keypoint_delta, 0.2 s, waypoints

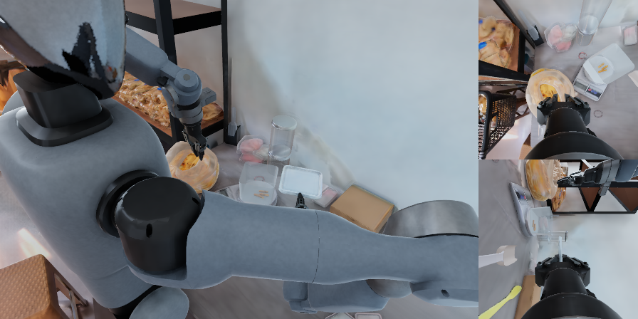R 189 620 653, 13 -1 99, 0 -100 -1, 9. L -131 621 851, 4 97 23, 70 14 -70, 23. Camera 787, 1 60 80, 100 -1 0

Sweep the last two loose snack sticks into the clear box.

R500500500500490500500509500 L475524521501499514476500494
